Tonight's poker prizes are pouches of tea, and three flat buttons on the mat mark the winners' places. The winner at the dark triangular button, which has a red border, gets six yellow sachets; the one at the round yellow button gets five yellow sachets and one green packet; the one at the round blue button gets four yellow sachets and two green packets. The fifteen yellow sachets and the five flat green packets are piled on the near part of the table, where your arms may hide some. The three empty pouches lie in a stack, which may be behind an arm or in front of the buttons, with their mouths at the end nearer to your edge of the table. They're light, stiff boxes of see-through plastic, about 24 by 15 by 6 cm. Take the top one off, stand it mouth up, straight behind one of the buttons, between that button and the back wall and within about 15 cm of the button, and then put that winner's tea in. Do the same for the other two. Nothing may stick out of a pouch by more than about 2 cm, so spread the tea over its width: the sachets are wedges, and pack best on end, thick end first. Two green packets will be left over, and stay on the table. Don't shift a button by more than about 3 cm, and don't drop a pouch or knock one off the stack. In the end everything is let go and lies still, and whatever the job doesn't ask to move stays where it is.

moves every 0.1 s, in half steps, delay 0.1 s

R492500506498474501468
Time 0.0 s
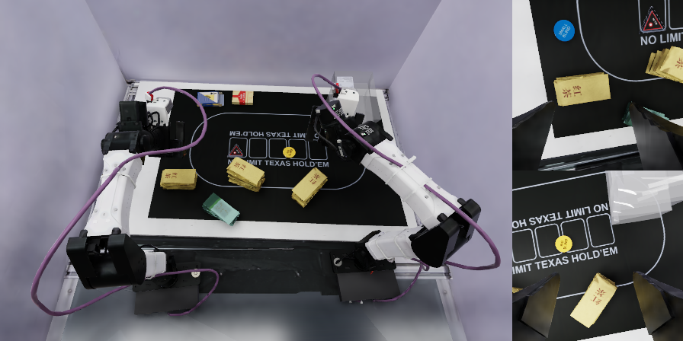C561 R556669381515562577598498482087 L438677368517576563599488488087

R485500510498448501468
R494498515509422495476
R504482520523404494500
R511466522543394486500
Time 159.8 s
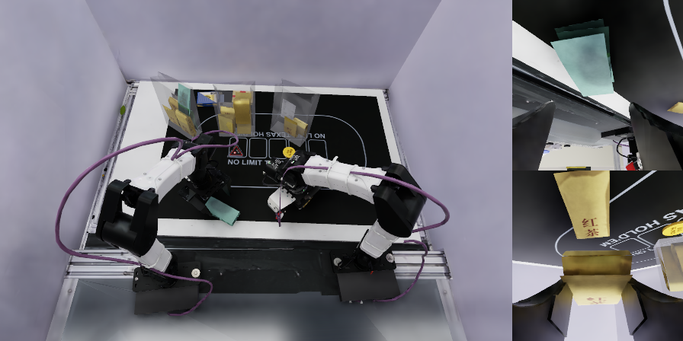C561 R547705354524591535435488575053 L471712337512599493563498578086

R513356559574588548490
R514366561574590555490
R514366564577590561490
R511366566576588567490
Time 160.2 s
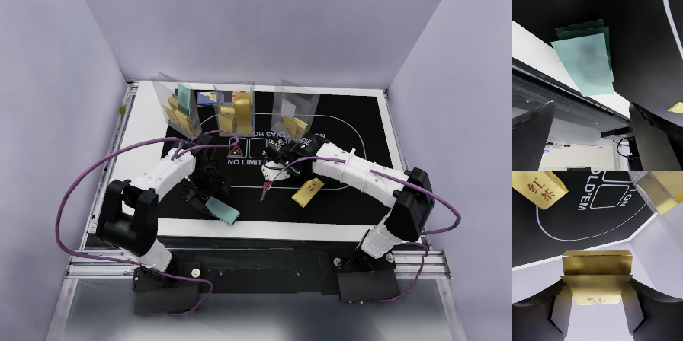C561 R545687363521581554473452583053 L471712337512599493563498578086

R508368569579586570490
R505372571578584576490
R503382573579584577490
R498392579579582580490
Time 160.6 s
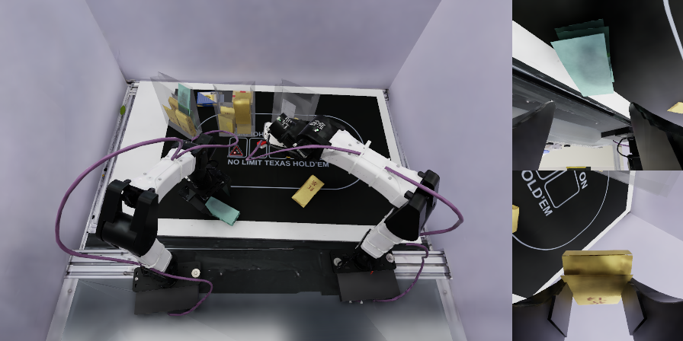C561 R544668374521567571522425563053 L471712337512599493563498578086

R490400586582580583490
R487408591581578586490
R487410594584576589490
R487410594586572592490
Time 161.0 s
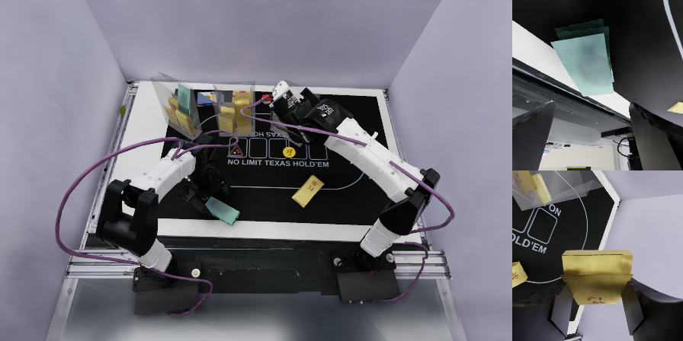C561 R543654386528550582564426523053 L471712337512599493563498578086

R488412595588570594490
R488414595589568592490
R486412600590566594490
R481424612588560591490
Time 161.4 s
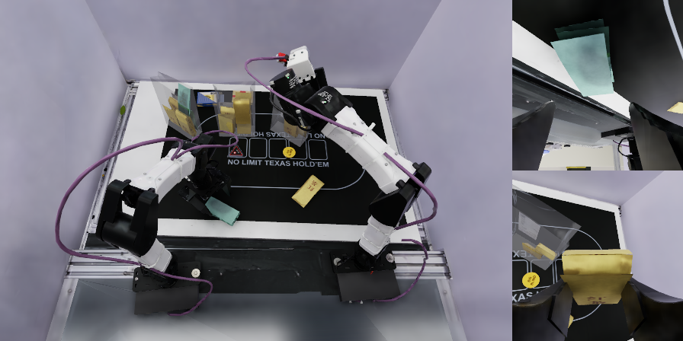C561 R542641398538532587587456478053 L471712337512599493563498578086

R475436624585556588490
R469474626562540563490
R464506623539524538490
R471524599521512519490
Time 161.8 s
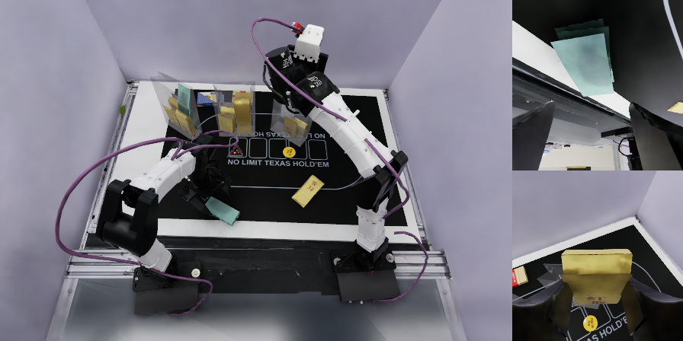C561 R538636415548520585588493452053 L471712337512599493563498578086

R477522582513508513490
R489502553513506513490
R498484533515504511490
R507486515509504508490
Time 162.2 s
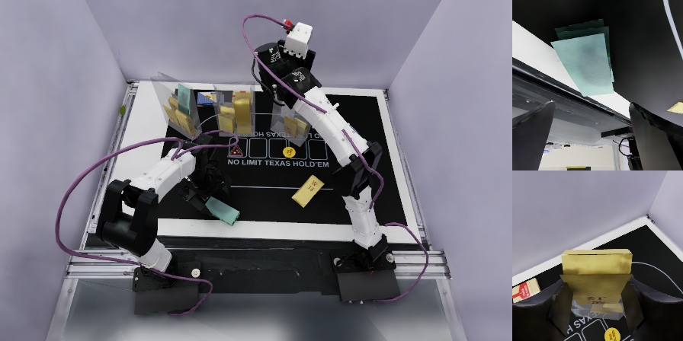C561 R534641423549519585587496450053 L471712337512599493563498578086

R507486512509504508490
R507484512509504508490
R507484512509504508490
R506484511508504506490
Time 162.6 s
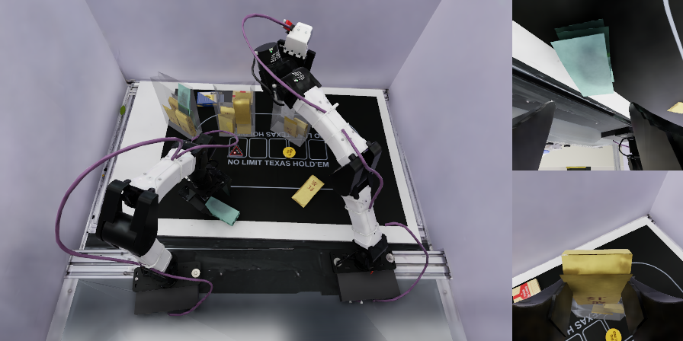C561 R535641424550519585587497450053 L471712337512599493563498578086

R503488510508502506490
R498496507505502503490
R497508505
R497512503
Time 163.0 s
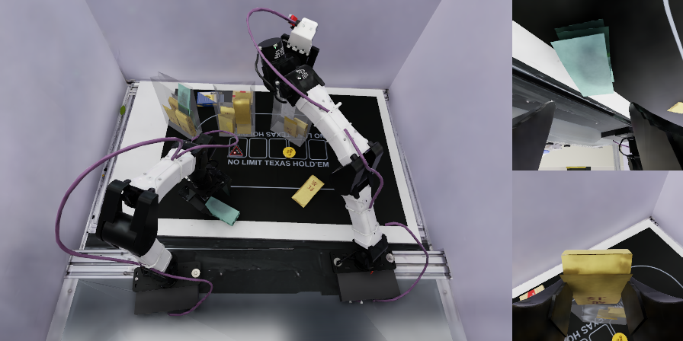C561 R536638425550517585586503449053 L471712337512599493563498578086

R498514501
R498514501
R498514501
R500510500
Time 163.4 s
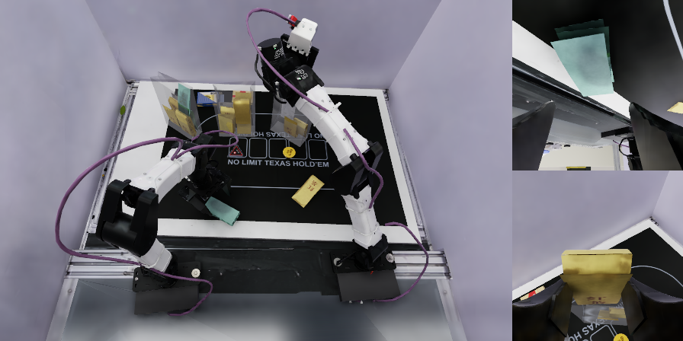C561 R535639425550517585586502449053 L471712337512599493563498578086

R502506499
hold
R502496499
R500492497
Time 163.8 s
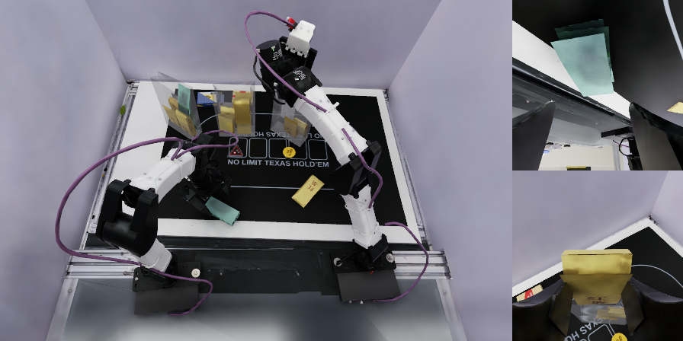C561 R535640425550518585586501449053 L471712337512599493563498578086

R500492497
R502492499
R503492497
R503492497
R502494499
R502494499
R502494499
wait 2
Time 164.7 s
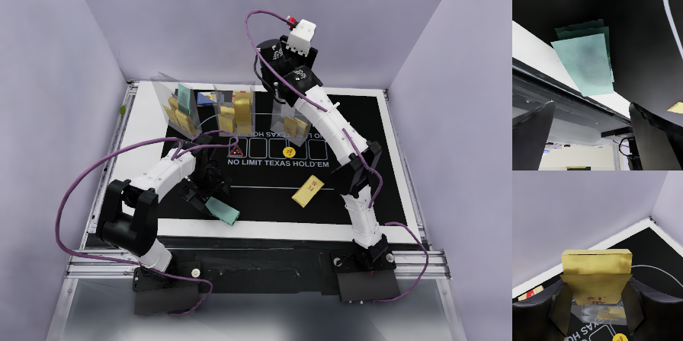C561 R535639425550517585586502449053 L471712337512599493563498578086

hold
hold
R493510511503498503490
R486518524508498506490
R485542526508498506490
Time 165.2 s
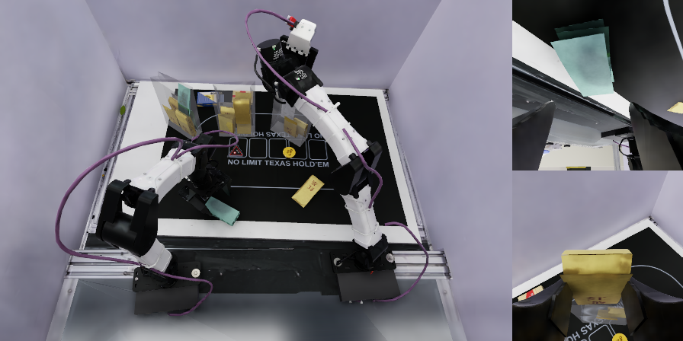C561 R535639425550517585586502449053 L471712337512599493563498578086

R483564524508498506490
R491568518504498505490
R496542511508498506490
R497508513512498511490
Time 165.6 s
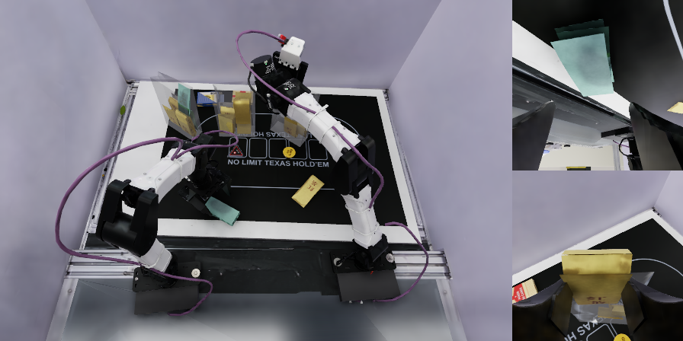C561 R533658429551519584586495448053 L471712337512599493563498578086

R496500514515498511490
R497498513510498510490
R496510511507498505490
R498504507504498505522
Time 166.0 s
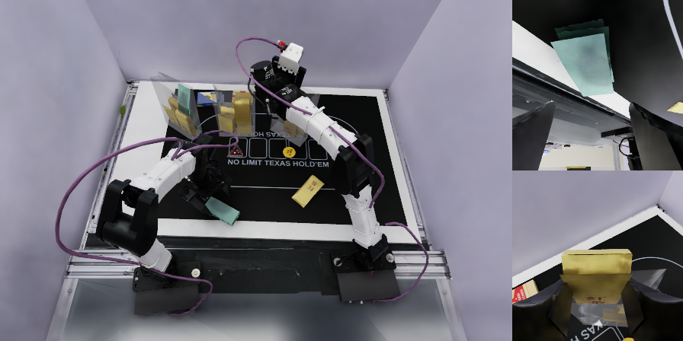C561 R533661431551518584585499448053 L471712337512599493563498578086

R497502505503496503522
R498504504501496502520
R497504503
R498504501
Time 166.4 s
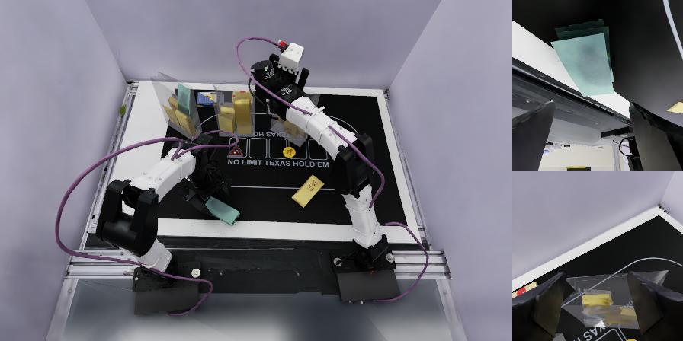C561 R533660431551517584585501448074 L471712337512599493563498578086

hold
hold
R503464485497494500500
R507430468496492498500
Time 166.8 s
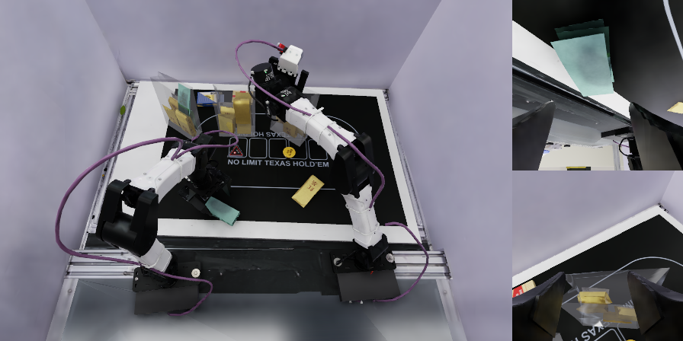C561 R532663432551518584586499449074 L471712337512599493563498578086

R511410444489476486500
R512390423485460476500
R516422404473438458513
R509464394464424444513
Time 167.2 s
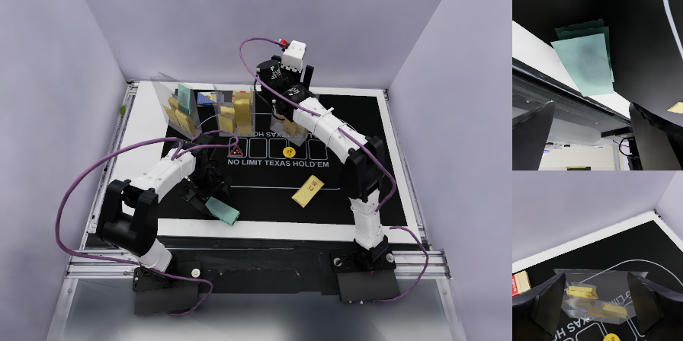C561 R536654423542521588591486460077 L471712337512599493563498578086

R499516395454414432509
R490552400446410425500
R487570402444408422500
R491576398441408422500
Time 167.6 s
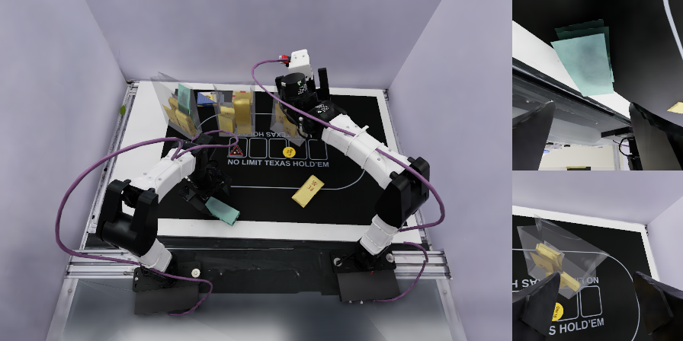C561 R539658406516533593588453502086 L471712337512599493563498578086

R499576395442408423500
R502576392442408423500
R505582392442408423500
R506588394442410423500
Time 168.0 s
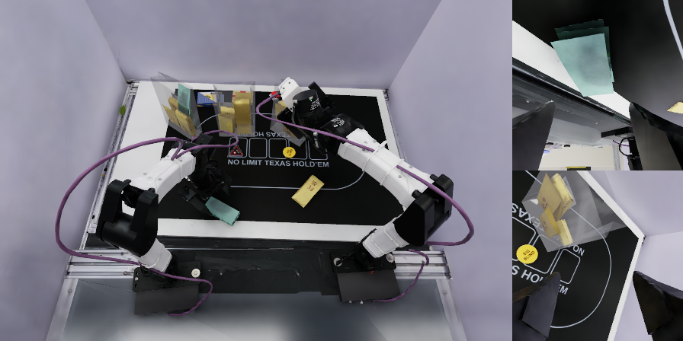C561 R541668391495555584557433547086 L471712337512599493563498578086

R507596396442410423500
R508600397442410423500
R511604400440410425500
R511604403443412425500
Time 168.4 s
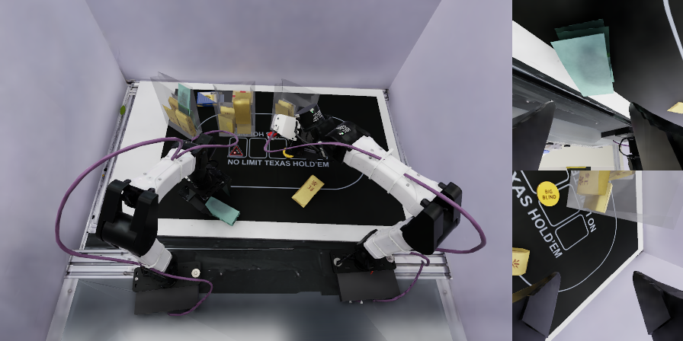C561 R543682376489577563508437578086 L471712337512599493563498578086

R510606406443414425500
R512612407442414423500
R510622414443416425500
R509632417443418425500
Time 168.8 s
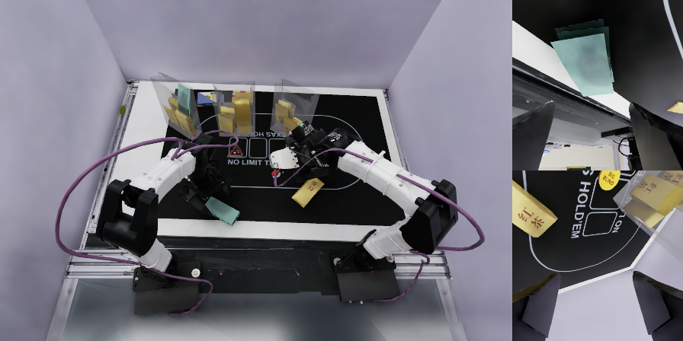C561 R546696364497591541459461582086 L471712337512599493563498578086

R507636430451432437500
R501632442461444449500
R507614455471466465500
R510598465478480477500
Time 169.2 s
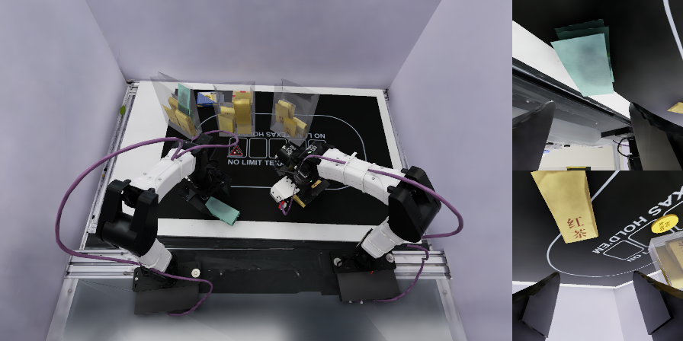C561 R548715354513596523430492571086 L471712337512599493563498578086

R506560479487490487500
R503534487492494494500
R500518490493496495500
R501514489493498495500
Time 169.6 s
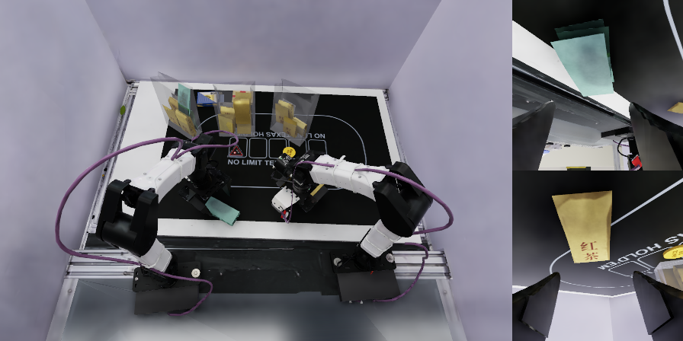C561 R549720353514597522427495568086 L471712337512599493563498578086

R506514485491498492500
R507514484491498492500
R507514484491498492500
R506510485492498494500
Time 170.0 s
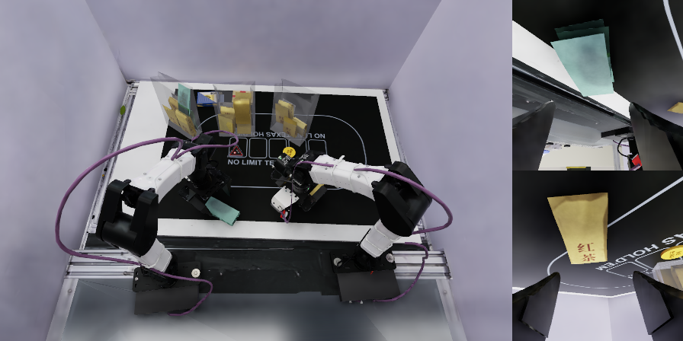C561 R549721353515597521427496568086 L471712337512599493563498578086

R505506488495500494500
R505502491
R505500493
R503498497
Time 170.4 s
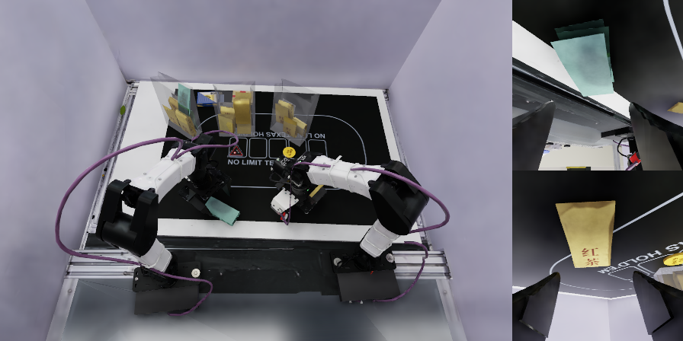C561 R549722352517597519426500567086 L471712337512599493563498578086

hold
hold
R500498503
R497498503
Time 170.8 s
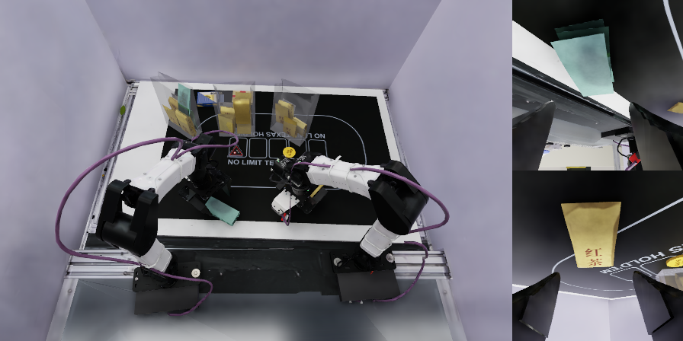C561 R550722351517597518426501568086 L471712337512599493563498578086

R497498503
R498498504
R498498504
R498498504
R498498504
R498498504
R498498504
R498498504
R497498503
R495508507504498502500 L497504505500480497500
R492520512505498503500 L495508512502460496500
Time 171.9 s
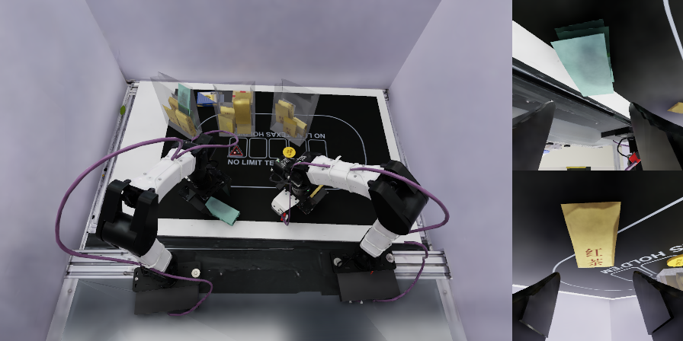C561 R549722351517597518427500568086 L471712337512599493562498578086

R496538511506496501500 L493528511503460495500
R502554506503496497500 L496544511503470495500
R510558500501496494500 L502544509505484493500
R512550498501496494500 L505542509503490495500
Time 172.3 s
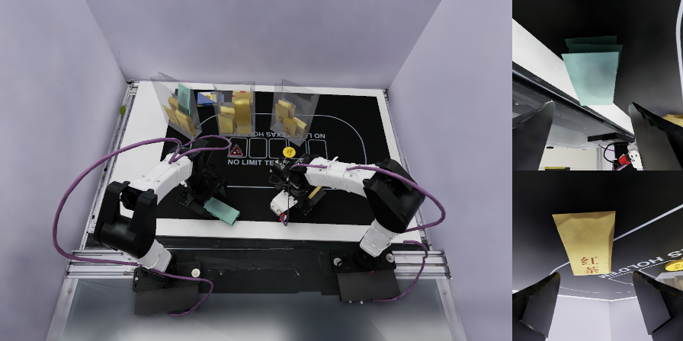C561 R549728352518597519427500568086 L469717336512599494551499586086

R509538498501496494500 L504538505500494497500
R512532495501494494500 L502536499496494498500
R512524495499494496500 L502526499496496498500
R511518494499494496500 L502518499496496498500
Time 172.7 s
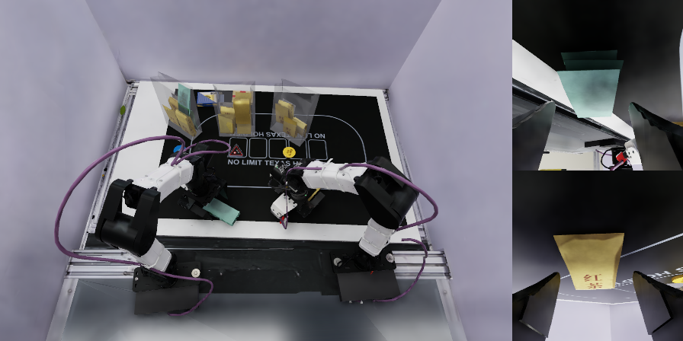C561 R550732352519596519427501568086 L469722336512599495550498587086

R506510498499494496500 L503510500
R506508498499496496500 L502510499
R507508496499496496500 L502508499
R506508498499496496500 L500508497
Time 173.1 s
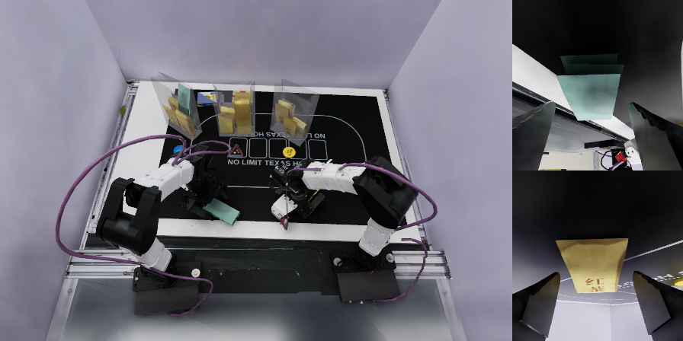C561 R550733352519596519427501568086 L469722337512599495550498587086

R506506498 L500508497
R505506496 L500506497
R505504496
hold
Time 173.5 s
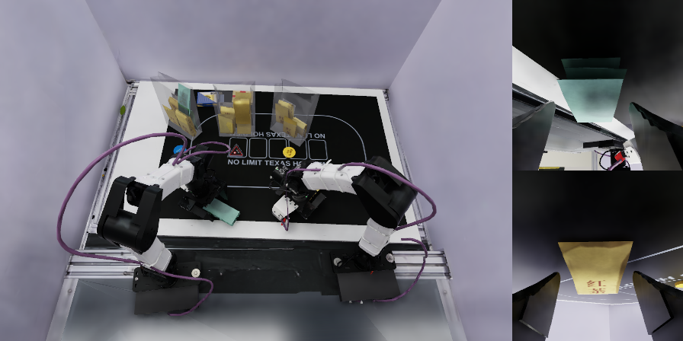C561 R551733351520596519426502567086 L469723336513599494548499587086

hold
hold
hold
R499500498500500500460
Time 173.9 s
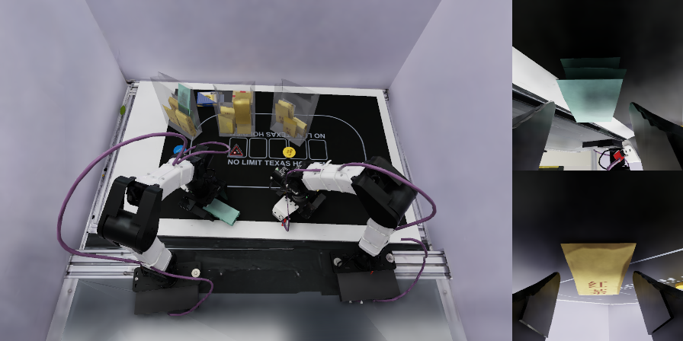C561 R551733351521596519425503567086 L469723336513599494548499588086

R500500500500500500460
R500500500500500500460
R500500500500500500483
R500500500500500500484
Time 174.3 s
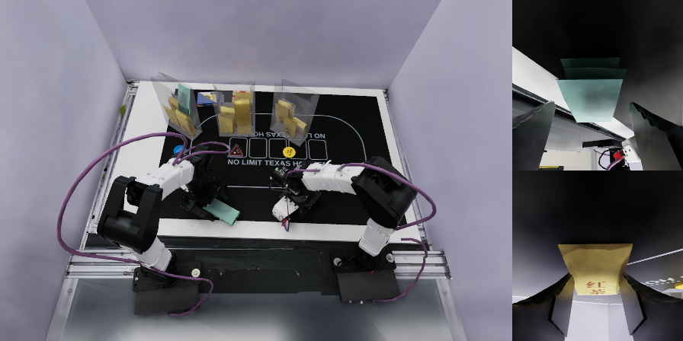C561 R551733351520596519425502566052 L469723336513599494548499588086

R500500500500500500484
R500500500500500500485
R512470490495500494490
R527442480490502488490
R524388491501510492490
R514334507512518498490
R497310541544546516490
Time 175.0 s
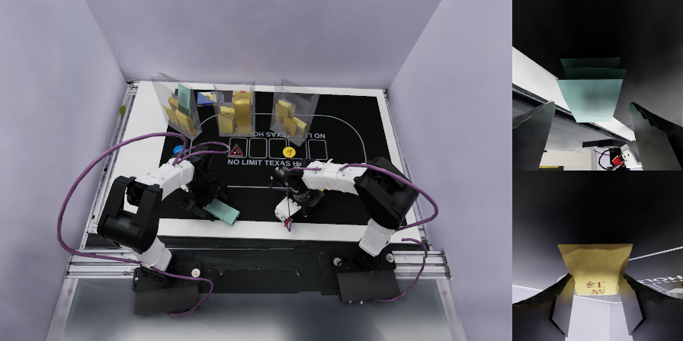C561 R553725350525595517426507567052 L469723336513599494548499588086

R494314559567570528490
R504344561575588534490
R510366562577596537490
R507374562578596544490
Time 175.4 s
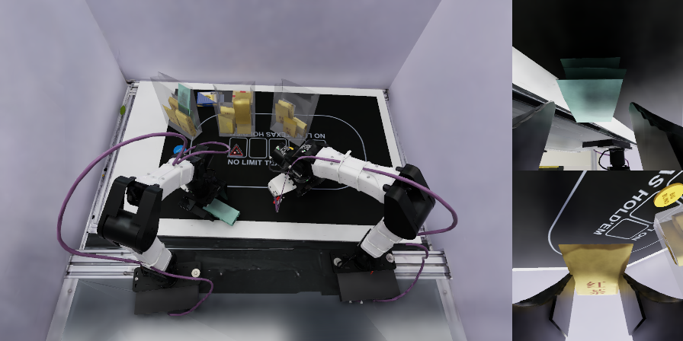C561 R548703361521589540451474583052 L469723336513599494548499588086

R507374565580596550490
R507376565580596556490
R508378566581594560490
R506382567582592565490
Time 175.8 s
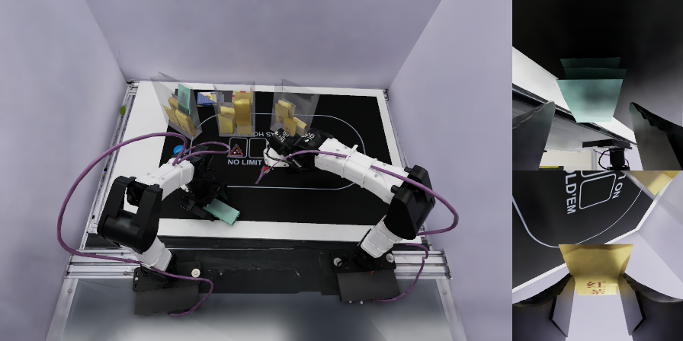C561 R546687371522577560494439579052 L469723336513599494548499588086

R508386569582590567490
R506388570584588571490
R503384573588586575490
R502382571591582578490
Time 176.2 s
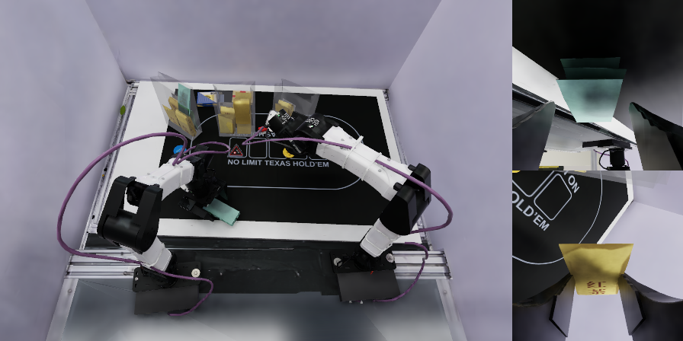C561 R545672382529561574539422549052 L469723336513599494548499588086

R503380570592580580490
R503380570594576583490
R505378569596574584490
R506380570597572586490
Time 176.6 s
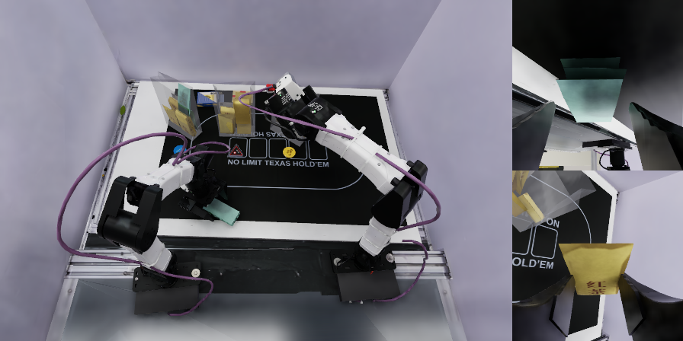C561 R544657392538543582573431502052 L469723336513599494548499588086

R505380571598570585490
R498388585597564583490
R492400597593558581490
R483444605570540559490
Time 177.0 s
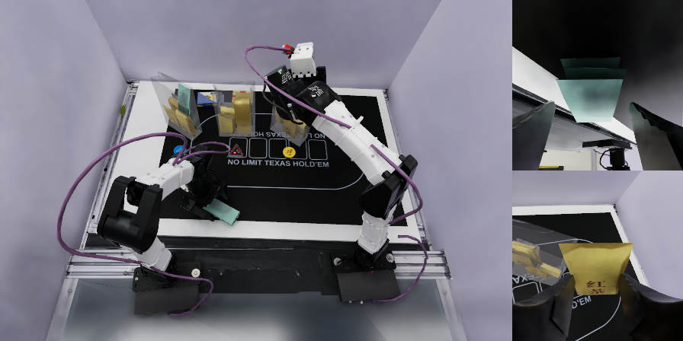C561 R543642404549526583585468459052 L469723336513599494548499588086

R478480606546526540490
R483504589526516522490
R484506575517510514490
R494490546516508513490
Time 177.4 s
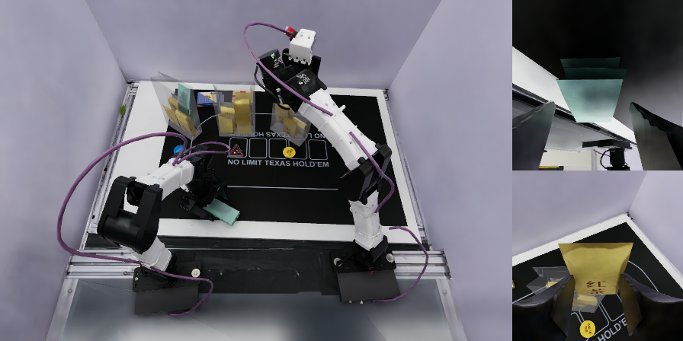C561 R539645419554521581584483448052 L469723336513599494548499588086

R503474523516506513490
R512464508516506513490
R514460504515506511490
R514462504515506511490
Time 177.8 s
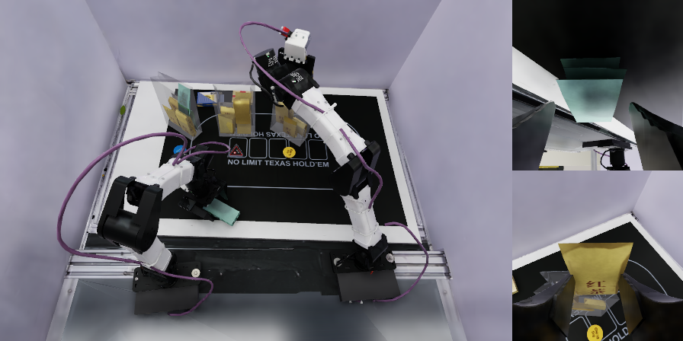C561 R538646421555521581584484448052 L469723336513599494548499588086

R514462504515506511490
R513476503512504508490
R510486502507504505490
R506490501505502503490
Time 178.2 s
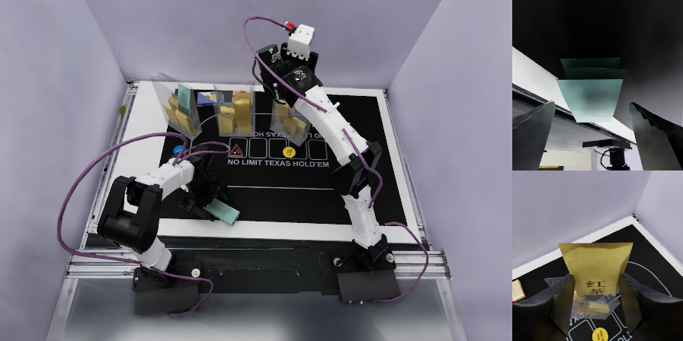C561 R539643422555520581583489446052 L469723336513599494548499588086

R505484496
R503486495
R503488495
R503490495
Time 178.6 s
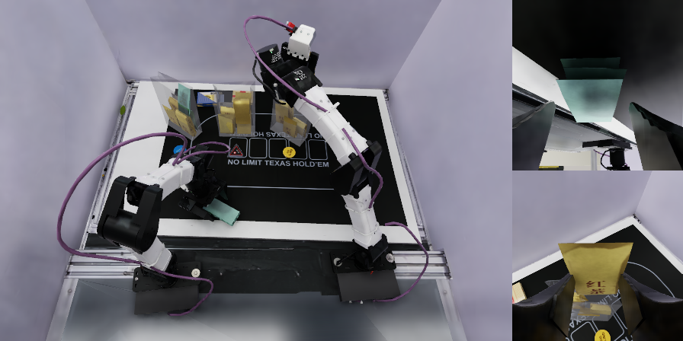C561 R539643422556519581583491445052 L469723336513599494548499588086

R503490495
R503492495
R502496496
hold
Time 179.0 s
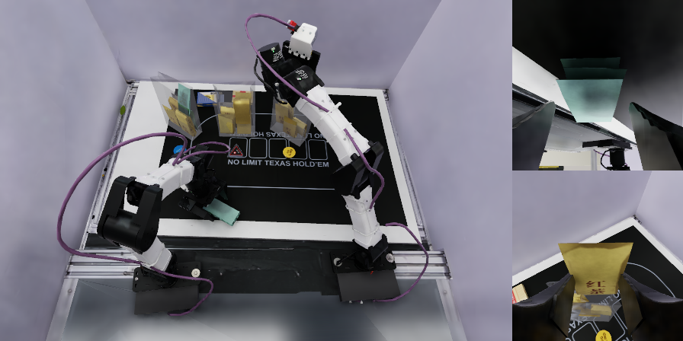C561 R540641421555518581583492445052 L469723336513599494548499588086

R498508501
R498508501
R498506501
R498504501
